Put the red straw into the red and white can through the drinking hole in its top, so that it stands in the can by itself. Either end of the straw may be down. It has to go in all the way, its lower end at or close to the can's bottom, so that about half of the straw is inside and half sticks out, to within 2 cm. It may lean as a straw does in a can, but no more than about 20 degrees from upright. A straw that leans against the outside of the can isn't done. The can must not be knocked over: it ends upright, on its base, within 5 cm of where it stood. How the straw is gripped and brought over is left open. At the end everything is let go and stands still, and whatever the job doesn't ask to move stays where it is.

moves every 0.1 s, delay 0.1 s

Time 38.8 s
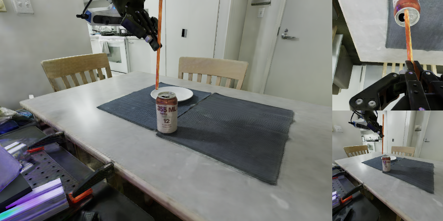C526 R493516371554575461557501582007e409401308

R506497487497504494493
R507496489497504496493
R507495491498503497493
R507493493498503497493
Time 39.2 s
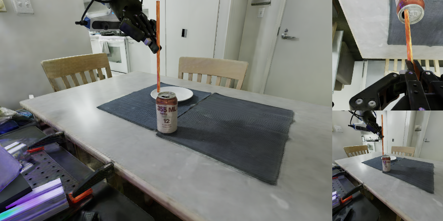C526 R493518369555573460558500582007e409401309

R507492494498503497493
R506492494498503497493
R506492494498502497493
R505492496498502498493
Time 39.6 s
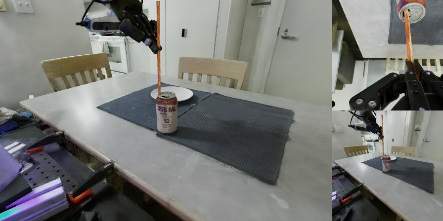C526 R493517368556572459559500581007e409401309

R504493498
R503495500
R502497501
hold
